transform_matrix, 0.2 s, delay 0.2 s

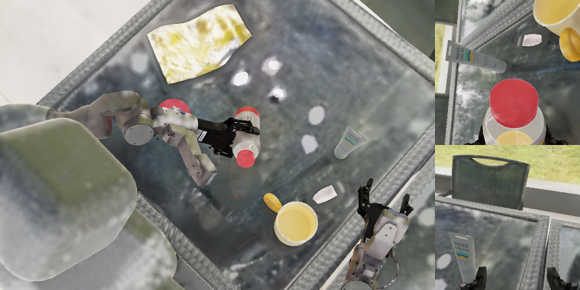R 464 -331 198, 92 27 -29, 28 -96 0, 70. L 378 -32 140, 52 -67 -52, -69 3 -72, 59. Camera 51 -226 1322, 23 19 -96, 65 -76 0
right matrix: 0.277 0.276 0.920 0.464 0.076 -0.961 0.266 -0.331 0.958 -0.003 -0.287 0.198; gripper: 0.070
left matrix: -0.500 -0.689 0.525 0.378 -0.741 0.026 -0.671 -0.032 0.449 -0.724 -0.523 0.140; gripper: 0.059

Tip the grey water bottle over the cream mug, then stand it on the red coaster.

left matrix: -0.444 -0.756 0.482 0.374 -0.708 -0.034 -0.705 0.027 0.549 -0.654 -0.520 0.139; gripper: 0.018
